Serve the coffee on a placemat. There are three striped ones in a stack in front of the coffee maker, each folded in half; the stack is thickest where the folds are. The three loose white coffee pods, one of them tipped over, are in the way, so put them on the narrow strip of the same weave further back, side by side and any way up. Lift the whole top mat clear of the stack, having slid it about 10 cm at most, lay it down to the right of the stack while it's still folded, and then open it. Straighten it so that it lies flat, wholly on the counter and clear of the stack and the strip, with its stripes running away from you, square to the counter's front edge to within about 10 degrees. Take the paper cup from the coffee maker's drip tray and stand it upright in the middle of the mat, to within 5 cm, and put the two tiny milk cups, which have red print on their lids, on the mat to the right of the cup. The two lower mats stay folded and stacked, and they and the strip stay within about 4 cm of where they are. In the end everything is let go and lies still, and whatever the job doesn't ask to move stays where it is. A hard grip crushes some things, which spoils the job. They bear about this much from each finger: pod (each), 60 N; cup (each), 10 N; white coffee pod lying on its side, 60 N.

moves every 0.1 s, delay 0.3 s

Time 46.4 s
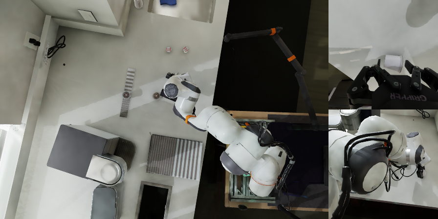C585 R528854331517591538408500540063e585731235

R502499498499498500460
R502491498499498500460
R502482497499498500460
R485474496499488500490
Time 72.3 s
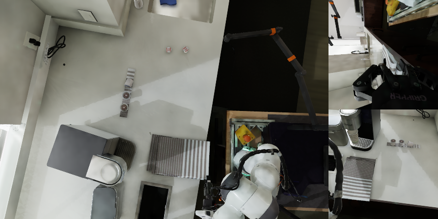C585 R569845187500534594499594466034e585725190

R495503506497497502486
R495495505500497501486
R496486503502497500487
R497469500507498499490
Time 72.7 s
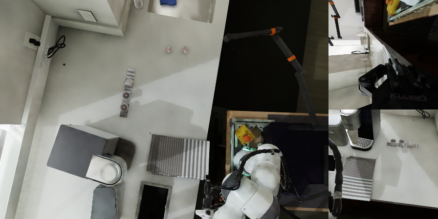C585 R568844188500534594498594466013e586725190

R498452499511498498490
R498438505515502497490
R498431510517506497490
R494445528513516496490
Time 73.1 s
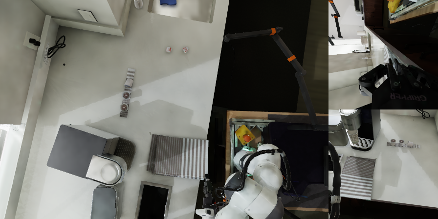C585 R567840190497531595497595469013e590722190

R490463545508524496490
R486479560504531496490e498498521
R485488569502535495490e488503527
R485492569500536495490
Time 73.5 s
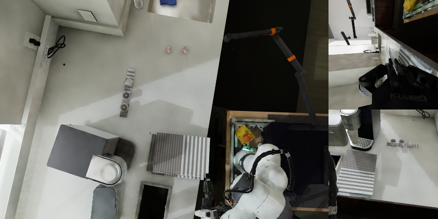C585 R564826196504518598494598482013e594720192

R484495566499535496490
R481496563499534497490
R479498562499533496490
R477499561499533495490
